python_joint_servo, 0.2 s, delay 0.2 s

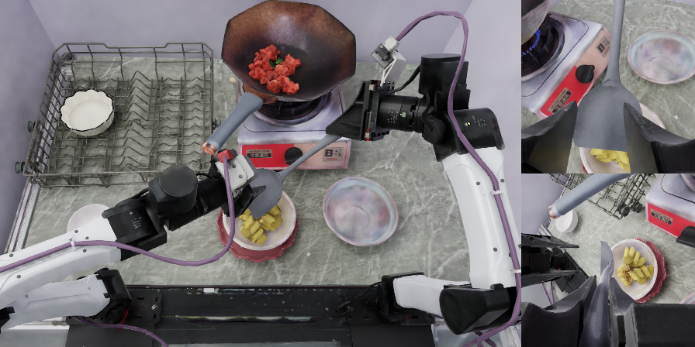R joints 8 72 87 -54 -45 11, 259 -140 347, 44 78 -44, 52 -62 -59, 12. L joints -59 56 42 4 -3 9, 197 6 259, 56 -81 -17, -83 -54 -16, 46. Camera -179 23 956, 48 -4 -87, -1 -100 4
right.servo_j([0.138, 1.251, 1.515, -0.949, -0.793, 0.196])
right.gripper.move(0.012)
left.servo_j([-1.025, 0.973, 0.725, 0.073, -0.060, 0.149])
left.gripper.move(0.046)

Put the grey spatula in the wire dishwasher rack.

right.servo_j([0.221, 1.319, 1.455, -0.873, -0.813, 0.309])
right.gripper.move(0.000)
left.servo_j([-1.024, 0.974, 0.723, 0.058, -0.046, 0.144])
